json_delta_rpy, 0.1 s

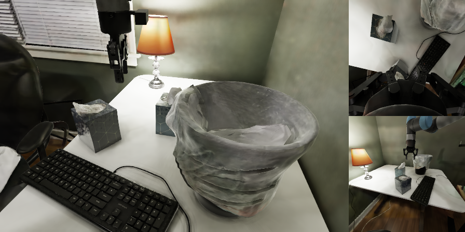R 608 -78 284, 0 0 -100, -89 -45 -1, 60. Camera 174 -424 481, 78 33 -53, 40 -91 2

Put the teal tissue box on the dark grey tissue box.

{"arm": {"position": {"x": 25.2, "y": -7.6, "z": -9.9}, "rotation": {"roll": 0.1, "pitch": 0.1, "yaw": -2.1}}}
